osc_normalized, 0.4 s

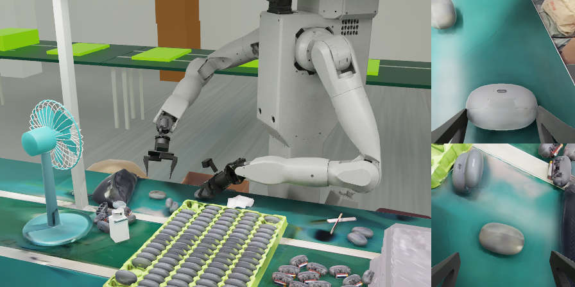R 551 -96 91, 27 55 -79, 96 -26 15, 87. L 387 -11 29, 49 -60 -63, -77 -64 0, 65. Camera 964 1699 890, -32 -88 -34, -94 34 0

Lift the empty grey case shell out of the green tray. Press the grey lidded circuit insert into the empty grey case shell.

[-0.003, 0.055, -0.066, -0.033, 0.136, -0.175, -0.96, 0.000, 0.000, 0.000, 0.000, 0.000, 0.000, -0.33]
